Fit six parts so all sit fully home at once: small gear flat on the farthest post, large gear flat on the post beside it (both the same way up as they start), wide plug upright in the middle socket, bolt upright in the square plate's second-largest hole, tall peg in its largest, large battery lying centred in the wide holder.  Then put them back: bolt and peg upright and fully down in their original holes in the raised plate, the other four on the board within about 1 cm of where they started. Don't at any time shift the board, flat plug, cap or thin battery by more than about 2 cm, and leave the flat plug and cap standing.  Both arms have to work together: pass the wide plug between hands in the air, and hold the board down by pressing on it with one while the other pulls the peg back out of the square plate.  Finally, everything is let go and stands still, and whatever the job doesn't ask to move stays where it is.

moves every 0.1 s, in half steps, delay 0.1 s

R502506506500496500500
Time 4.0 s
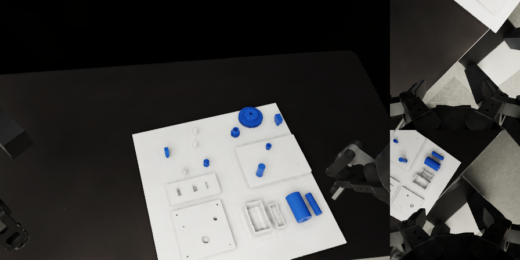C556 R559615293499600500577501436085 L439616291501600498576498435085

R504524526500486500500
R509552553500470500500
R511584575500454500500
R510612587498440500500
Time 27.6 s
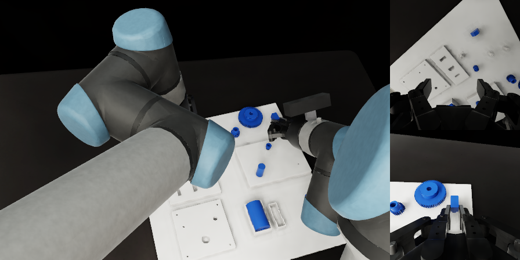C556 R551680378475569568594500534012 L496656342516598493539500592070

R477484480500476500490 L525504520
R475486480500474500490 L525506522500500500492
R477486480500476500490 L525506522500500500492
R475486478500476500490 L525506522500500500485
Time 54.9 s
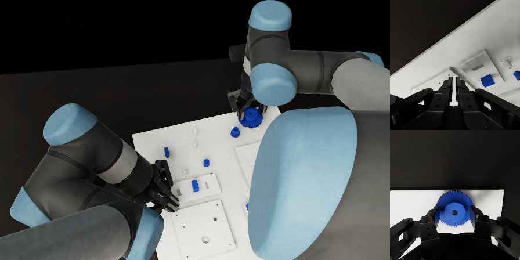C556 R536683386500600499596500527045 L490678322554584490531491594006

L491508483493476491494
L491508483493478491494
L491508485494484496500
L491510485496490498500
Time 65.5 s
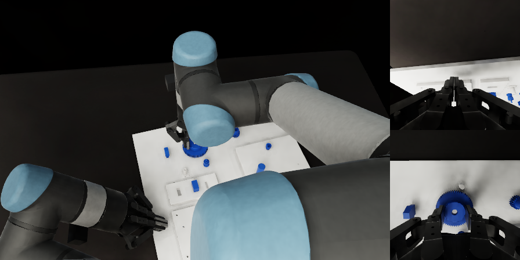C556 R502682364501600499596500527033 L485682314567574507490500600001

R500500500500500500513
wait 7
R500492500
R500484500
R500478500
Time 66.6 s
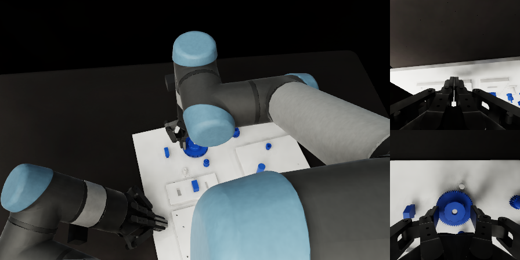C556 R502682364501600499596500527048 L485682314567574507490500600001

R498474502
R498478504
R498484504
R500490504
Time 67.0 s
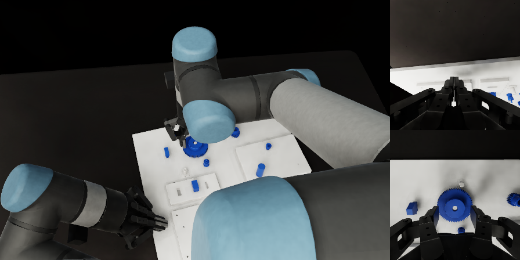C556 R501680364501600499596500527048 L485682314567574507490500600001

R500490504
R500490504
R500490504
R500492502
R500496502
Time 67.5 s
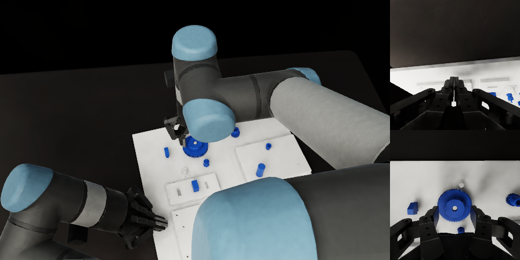C556 R501679364501600499596500527048 L485682314567574507490500600001

R500496500
hold
hold
hold
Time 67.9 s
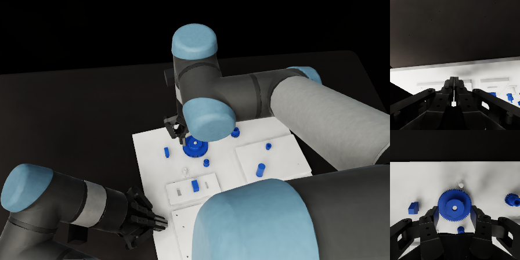C556 R501678364501600500596500527048 L485682314567574507490500600001

hold
R549502523
R644502562
R687502575
R629504547
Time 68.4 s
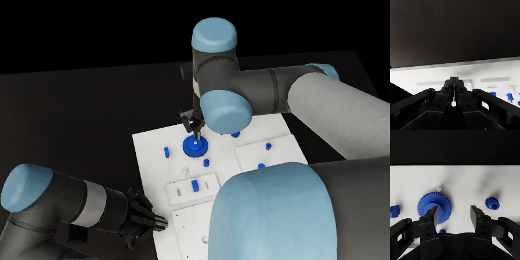C556 R515678371500600500596500527048 L485682314567574507490500600001

R543504513
R500506500
R500506500
R500506500
R500504500
hold
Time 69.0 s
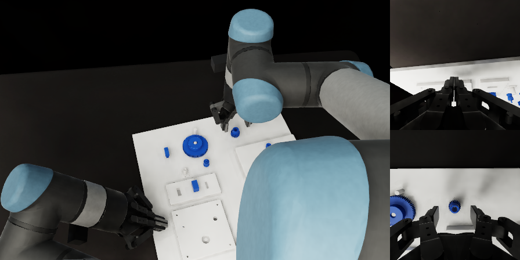C556 R526678374500600500596500527048 L485682314567574507490500600001

hold
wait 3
R500504500500500500483
R500506500500500500483
R500508500500500500483
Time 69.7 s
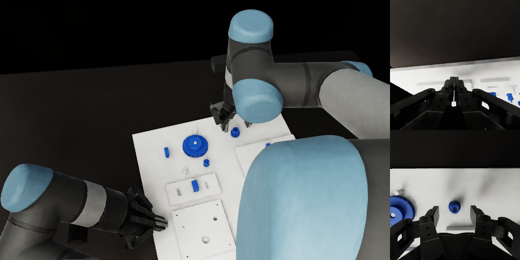C556 R526679374500600499596500527041 L485682314567574507490500600001

R500508498
R502508498
R502508496
R500506496
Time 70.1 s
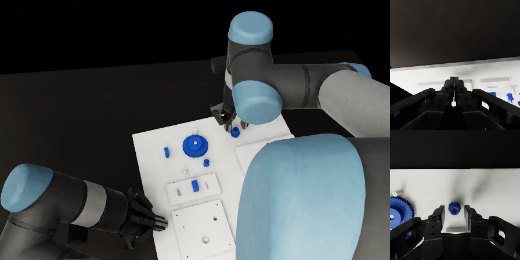C556 R526680375500600500596500527031 L485682314567574507490500600001

R500506496
R500506498
R500508498
R500510498
R500508498
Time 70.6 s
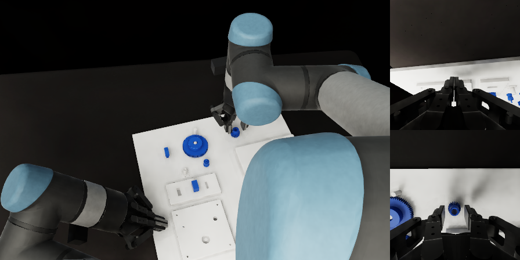C556 R526681375500600500596500527031 L485682314567574507490500600001

R500508496
R500506496
R500508496
R500506498
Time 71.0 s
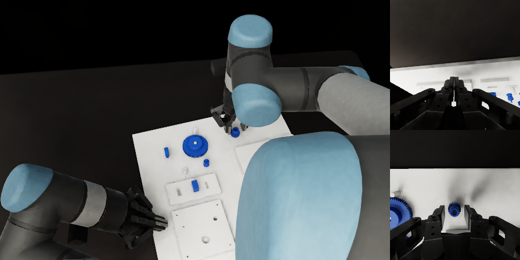C556 R526681374500600500596500527031 L485682314567574507490500600001

R500506498
R500504498
hold
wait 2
R500502498500500500469
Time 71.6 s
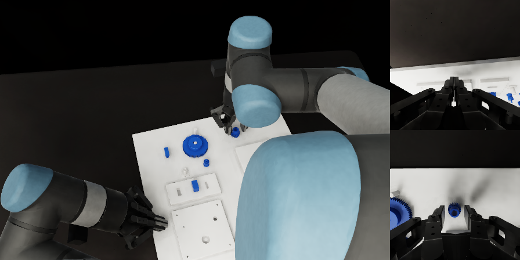C556 R526682374500600500596500527031 L485682314567574507490500600001

R500500498500500500469
R500500498500500500470
R500500500500500500484
R500500500500500500486
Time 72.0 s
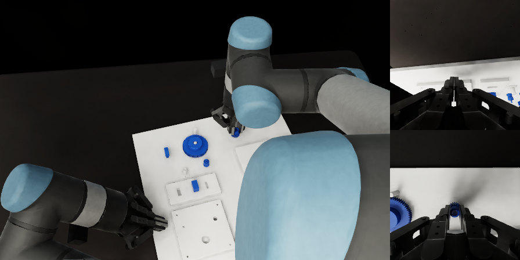C556 R526682374500600500596500527014 L485682314567574507490500600001

R500500500500500500486
R500500500500500500486
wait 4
R500492500
R500486502
R500486502
R500490504
R500494502
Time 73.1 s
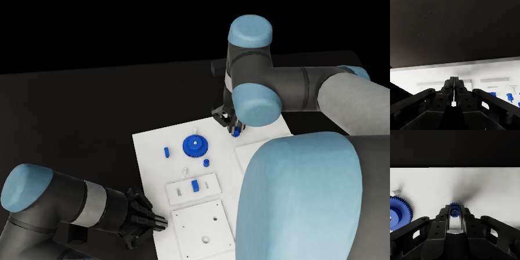C556 R526681374501600499596500527014 L485682314567574507490500600001

R500494502
R500494502
R500496502
hold
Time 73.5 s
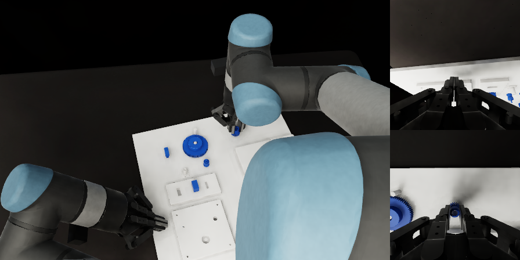C556 R526681374500600499596500527014 L485682314567574507490500600001

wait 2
R450486505
R355460506
R313450502
R374470498
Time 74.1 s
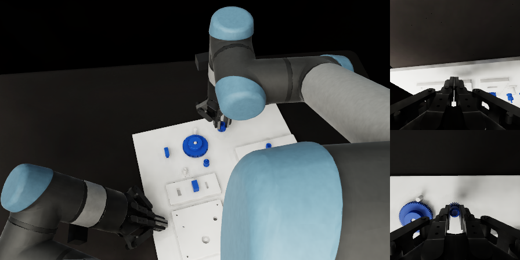C556 R512676375500600500596500527014 L485682314567574507490500600001

R458496495
R500508498
R500508498
R500508498
R500506498
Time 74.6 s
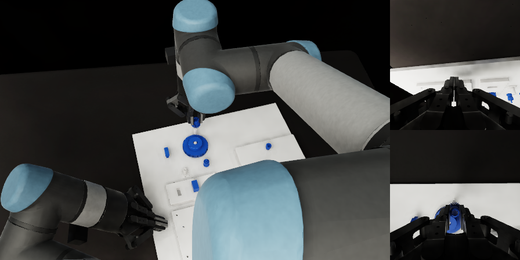C556 R502673375501600500596500527014 L485682314567574507490500600001

R500504498
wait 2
R500506500
R500510500
R500512500
R498510498
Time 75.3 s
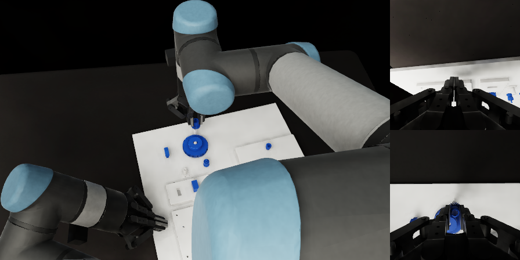C556 R502675375501600499596500527014 L485682314567574507490500600001

R498508500
R498508500
R500506500
R500504500
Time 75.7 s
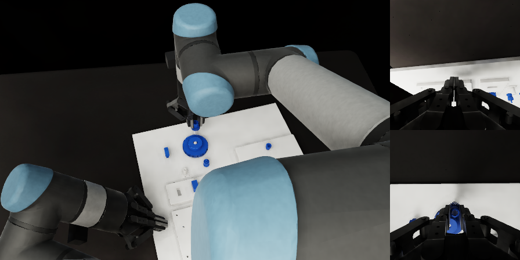C556 R501676375501600499596500527014 L485682314567574507490500600001

R500504500
R500506500
R500506500
R500506500
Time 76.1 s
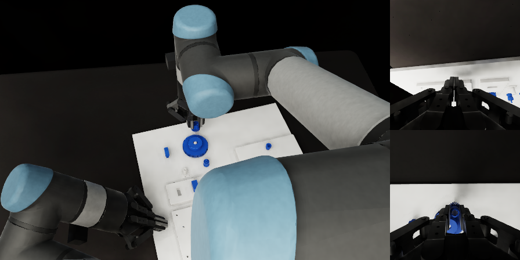C556 R501677375501600499596500527014 L485682314567574507490500600001

R500504502
R500504500
R500504500
R500504500
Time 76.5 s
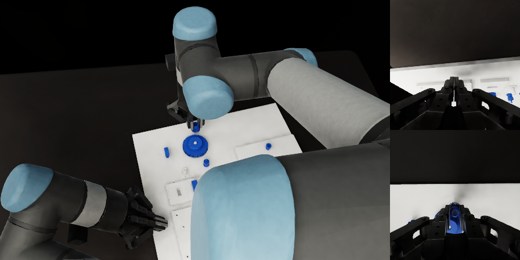C556 R502678375501600499596500527014 L485682314567574507490500600001

R500504502
R500504502
R500504502
R500504502
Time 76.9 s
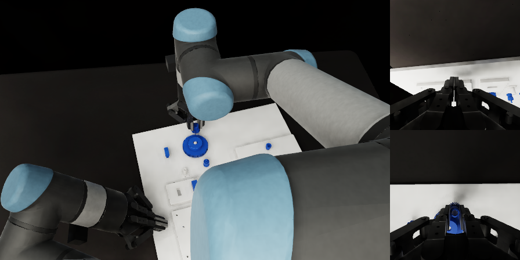C556 R502678375501600499596500527014 L485682314567574507490500600001

R500504502
hold
hold
hold
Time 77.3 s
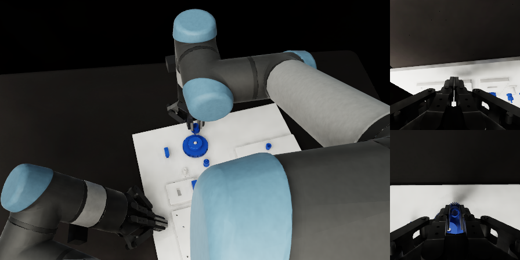C556 R501679375501600500596500527014 L485682314567574507490500600001

hold
R500506500
R500510498
R500510498
R500508500
R500510500
R500508500
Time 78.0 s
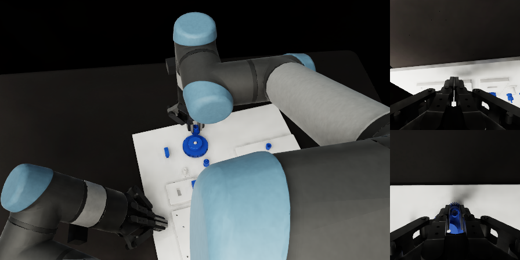C556 R501681375501600499596500527014 L485682314567574507490500600001

R500506500
hold
hold
hold
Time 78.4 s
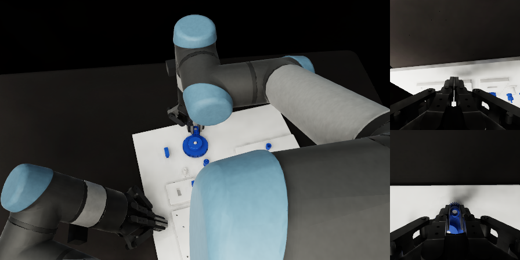C556 R501682375501600499596500527014 L485682314567574507490500600001

R500500500500498500516
R500500500500498500516
R500500500500500500516
R500500500500500500510
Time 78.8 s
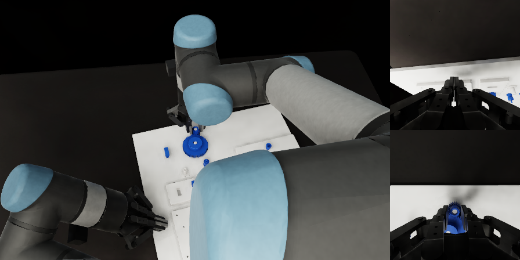C556 R501682375501600499596500528025 L485682314567574507490500600001

hold
hold
hold
hold
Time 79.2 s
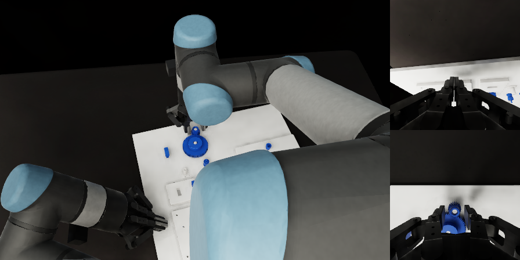C556 R501682375501600499596500528030 L485682314567574507490500600001

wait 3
R500492500
R500484500
R500476500
R500472502
R500476504
R500484504
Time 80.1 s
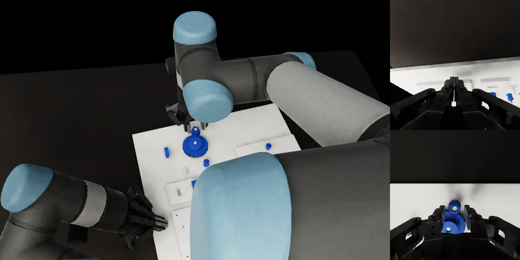C556 R502680374501600499596500528030 L485682314567574507490500600001

R500488504
R500490502
R500490502
R500490502
R500492502
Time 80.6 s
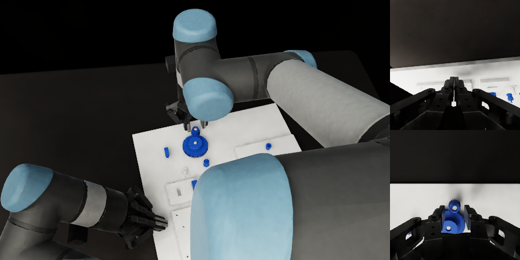C556 R502679374501600499596500528030 L485682314567574507490500600001

R500496502
hold
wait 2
R528498496
R597494484
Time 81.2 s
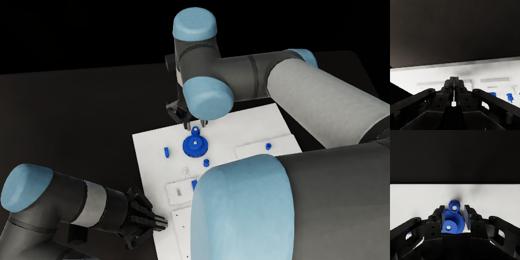C556 R502678375501600499596500528030 L485682314567574507490500600001

R677492464
R720492441500502500500
R707494428
R644498439
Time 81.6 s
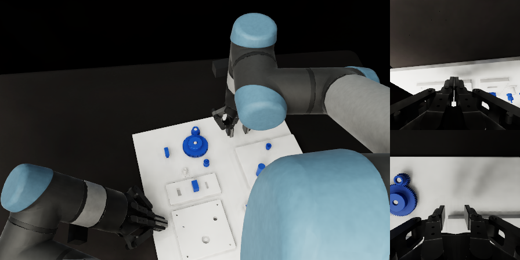C556 R531676368500600499596500528030 L485682314567574507490500600001

R568500468
R517502491
hold
hold
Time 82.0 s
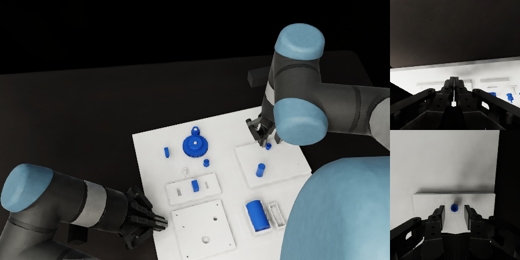C556 R545676362500600500596500527030 L485682314567574507490500600001

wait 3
R500506498
R500510498
R500512498
R500514500
R500514500
R500514498
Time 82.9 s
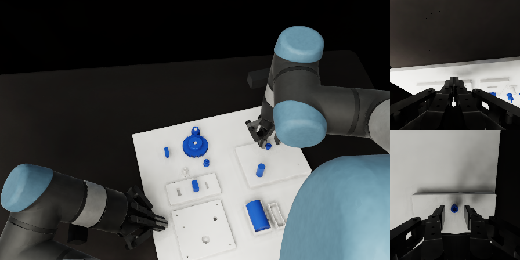C556 R545677362500600500596500527030 L485682314567574507490500600001

R500510498
R500510498
R500510498
R500510498
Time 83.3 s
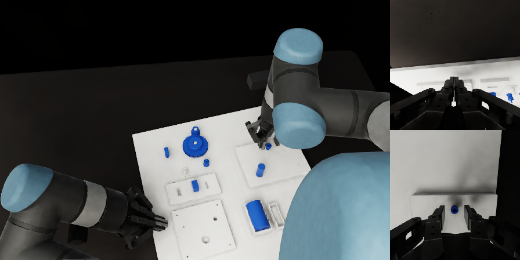C556 R545678362500600500596500527030 L485682314567574507490500600001

R500510498
R500512500
R500512498
R500512498
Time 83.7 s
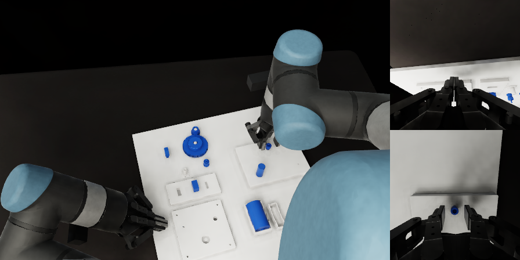C556 R545679362500600500596500527030 L485682314567574507490500600001

R500512498
R500512500
R500512498
R500510498
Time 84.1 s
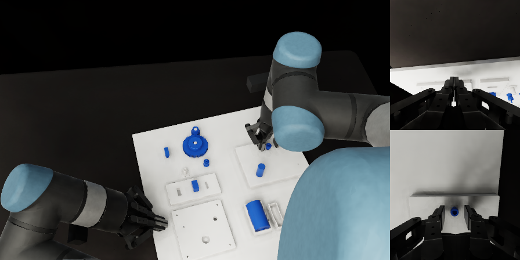C556 R545680362500600500596500527030 L485682314567574507490500600001

R500508498
R500506500
R500506500
R500504500
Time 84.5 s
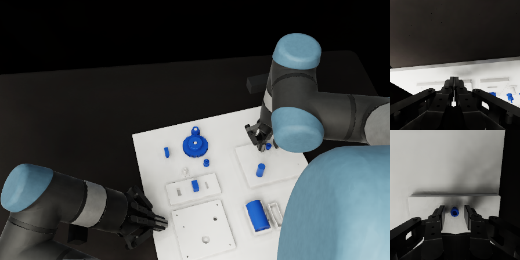C556 R545681362500600500596500527030 L485682314567574507490500600001

hold
hold
hold
R500500500500500500470
R500500500500500500470
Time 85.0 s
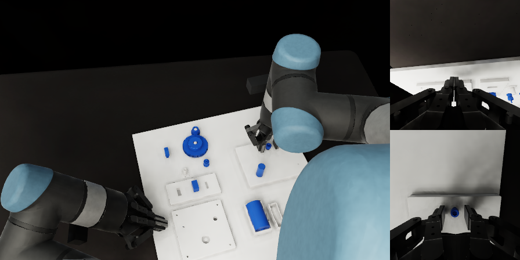C556 R545681362500600499596500527030 L485682314567574507490500600001

R500500500500500500470
R500500500500500500484
R500500500500500500488
R500500500500500500488
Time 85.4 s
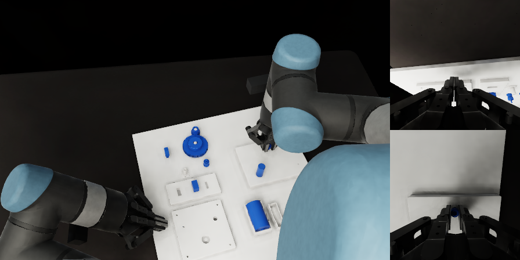C556 R545681362500600499596500527012 L485682314567574507490500600001

R500500500500500500488
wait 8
R500496502
R500490502
R500484502
R500480502
R500472502
R500464502
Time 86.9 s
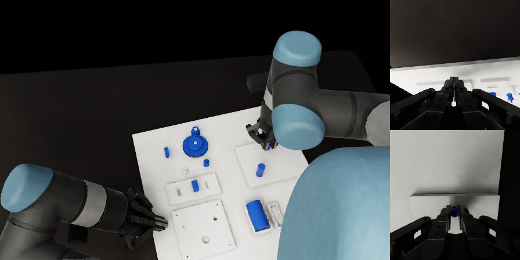C556 R545680362500600499596500527012 L485682314567574507490500600001

R500458502
R500458502
R500460502
R500460502
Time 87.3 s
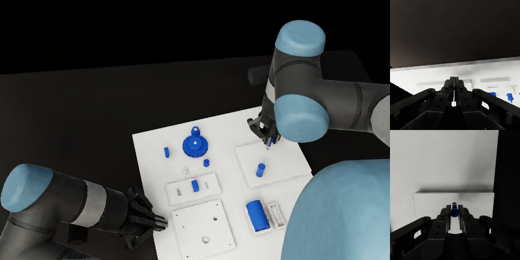C556 R545674362500600499596500527012 L485682314567574507490500600001

R500462502
R500462502
R500464502
R500474502
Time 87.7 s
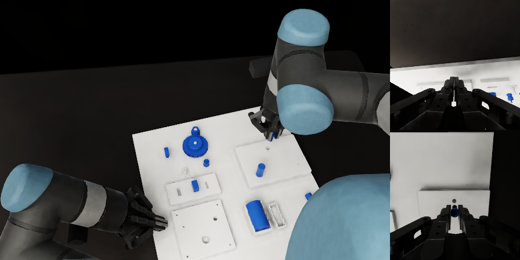C556 R545669362500600499596500527012 L485682314567574507490500600001

R500484500
R500492500
R500492500
R500494500
R500494500
R500494500
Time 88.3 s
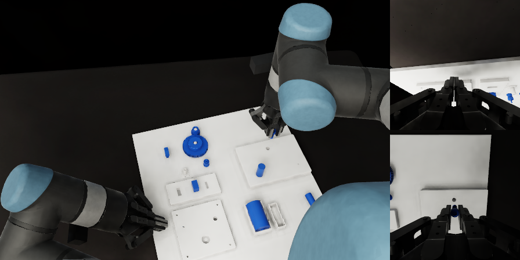C556 R545666362500600499596500527012 L485682314567574507490500600001

hold
hold
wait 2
R449518453492500501490
R350554340476500500490
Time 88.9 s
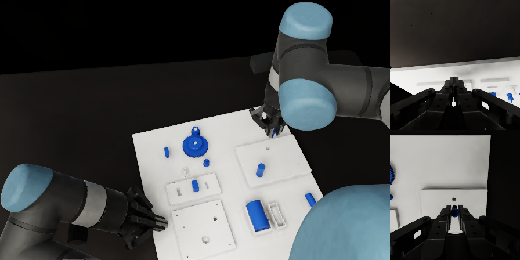C556 R544666362500600499596500527012 L485682314567574507490500600001

R362550350478500499490
R344558289472500494490
R392544320476500492490
R408540342480500495490
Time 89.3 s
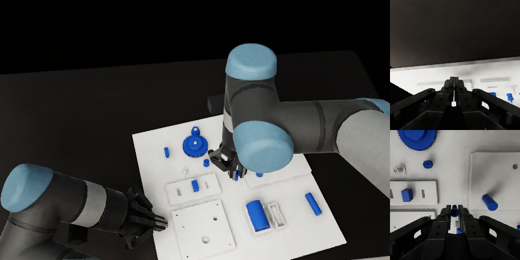C556 R520675332502599485596502527012 L485682314567574507490500600001

R477512454494500498490
R500502498
hold
hold
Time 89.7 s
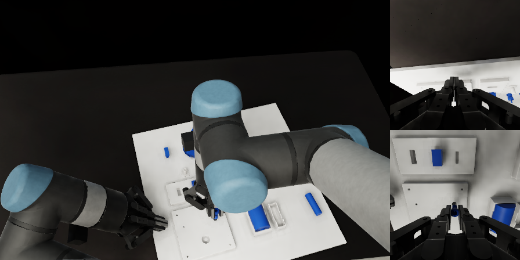C556 R513678320504598479596502527012 L485682314567574507490500600001

hold
R498504498
R498506498
R498508498
R500508498
R500508498
R500508498
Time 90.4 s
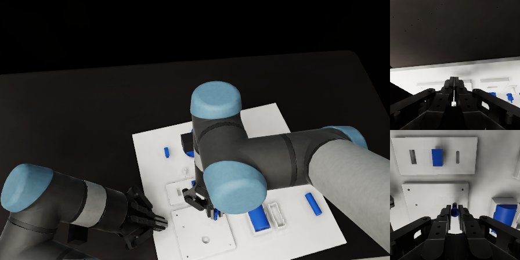C556 R512679319504598479596502527012 L485682314567574507490500600001

R500508500
R500506500
R500506502
R500504504
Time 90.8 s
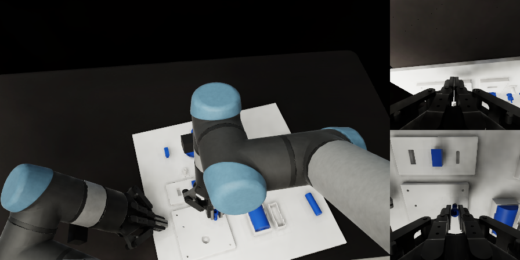C556 R512679319504598479596502527012 L485682314567574507490500600001

R500504504
R500504504
R500504502
hold
